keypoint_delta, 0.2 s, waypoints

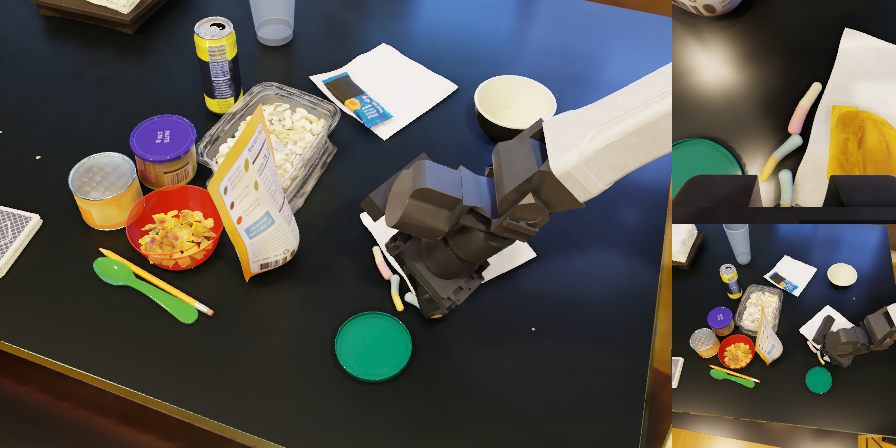R 113 698 461, -35 90 28, 68 4 73, 10. Camera 712, 0 76 65, 100 0 0

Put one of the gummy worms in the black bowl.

R495476500489492505474493490
